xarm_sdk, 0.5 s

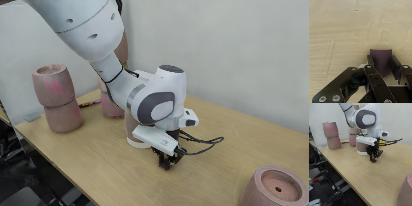R 489 -114 14, -5 0 -100, 1 100 -1, 32. Camera 76 -368 556, 69 50 -52, 59 -81 0
arm.set_servo_cartesian([489.0, -113.5, 14.3, -179.7, -3.1, 179.6])
arm.set_gripper_position(304)

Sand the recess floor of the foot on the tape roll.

arm.set_servo_cartesian([487.2, -112.6, 16.1, -179.7, -3.0, 179.5])
arm.set_gripper_position(4)
